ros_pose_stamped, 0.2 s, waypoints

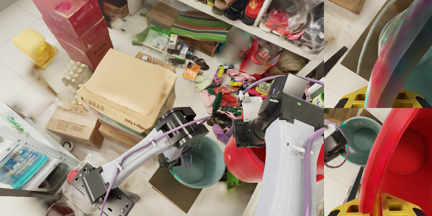R 355 -96 160, 14 6 -99, 60 -80 4, 5. L 260 67 -283, 15 1 -99, 63 -77 9, 4. Camera 89 -9 702, 34 25 -91, 59 -81 0
right_pose: {position: {x: 0.3546, y: -0.0964, z: 0.1605}, orientation: {x: -0.946, y: -0.315, z: -0.077, w: 0.006}}
right_gripper: {position: 0.0051}
left_pose: {position: {x: 0.2598, y: 0.0667, z: -0.2830}, orientation: {x: 0.938, y: 0.337, z: 0.072, w: 0.023}}
left_gripper: {position: 0.0041}

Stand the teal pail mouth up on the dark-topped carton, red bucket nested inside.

right_pose: {position: {x: 0.3546, y: -0.0964, z: 0.1606}, orientation: {x: -0.946, y: -0.315, z: -0.077, w: 0.006}}
right_gripper: {position: 0.0000}
left_pose: {position: {x: 0.2492, y: 0.0734, z: -0.3019}, orientation: {x: 0.939, y: 0.337, z: 0.060, w: 0.015}}
left_gripper: {position: 0.0000}
